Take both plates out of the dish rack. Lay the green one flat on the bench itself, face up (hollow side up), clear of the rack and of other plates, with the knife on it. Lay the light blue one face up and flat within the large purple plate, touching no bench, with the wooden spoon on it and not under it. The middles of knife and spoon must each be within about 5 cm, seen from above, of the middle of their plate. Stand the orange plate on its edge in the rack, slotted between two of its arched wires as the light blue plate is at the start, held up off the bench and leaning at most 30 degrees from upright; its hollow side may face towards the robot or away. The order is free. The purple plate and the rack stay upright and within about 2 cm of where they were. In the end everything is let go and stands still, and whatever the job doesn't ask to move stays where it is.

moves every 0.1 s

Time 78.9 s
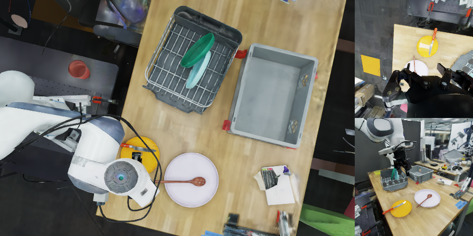C586 R468730215495599486506514599088e369617266

R510497510497497501460
R520493521494493502460
R527491527492491502460
R532492532491490503460
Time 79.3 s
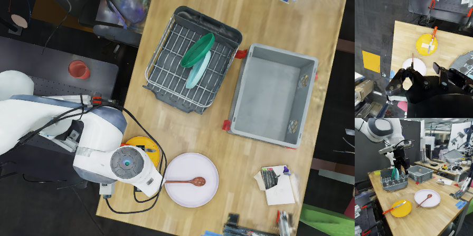C586 R472729220496598483500517598066e369617267

R532495532490490504469
R531497530490490504478
R530499531490491504487
R530500532489491504500
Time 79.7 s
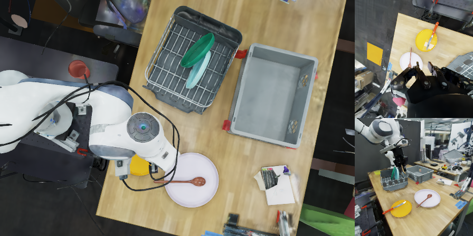C586 R482728232498596472487527595035e375617268

R529500531490491503500
R529500533490491502500
R528500534490491502500
R527500533490492502500
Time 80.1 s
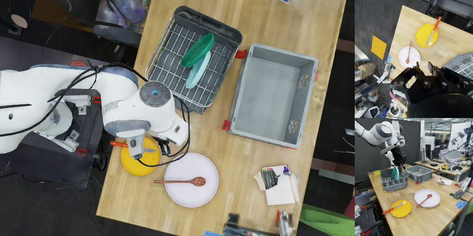C586 R491728244501593464476536590035e381618269

R527500535491492501500
R527501536491492500500
R526501535491492500500
R525502536491492500500
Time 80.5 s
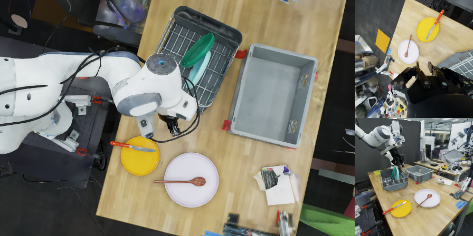C586 R498729256506590457467543584035e386619270

R525502537491492499500
R525501537492492499500
R524502538492492498500
R523502539492493498500
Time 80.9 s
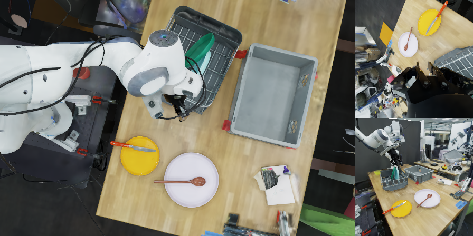C586 R505730268513587452460549578035e392620272

R521502538493493498500
R521502540493493497500
R521502541493492497500
R520502540493493497500
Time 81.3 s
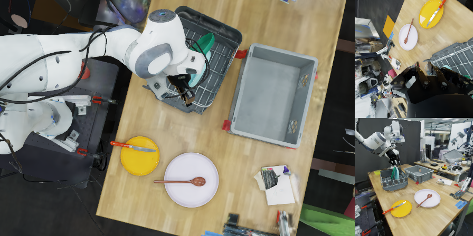C586 R510732281520584449455554571035e398622274

R519502541494493496500
R518503542494493496500
R517503541494493496500
R516503542495493496500
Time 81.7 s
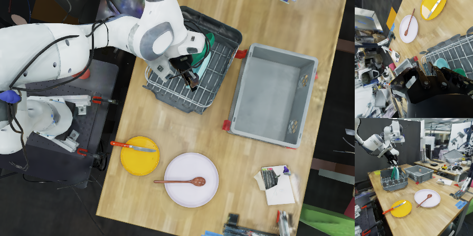C586 R514733293528581448451558565035e402624277

R516503543495493495500
R515503542495493495500
R514504543496493495500
R513505545496493495500
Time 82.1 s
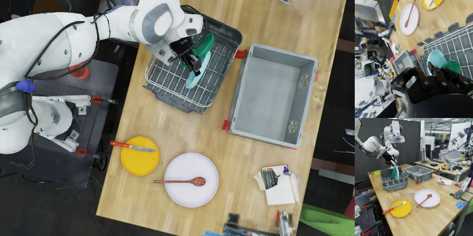C586 R518734308537578449448563557035e407627281

R512504544496493495500
R511505544496493495500
R510506544497493495500
R509506541497494495500
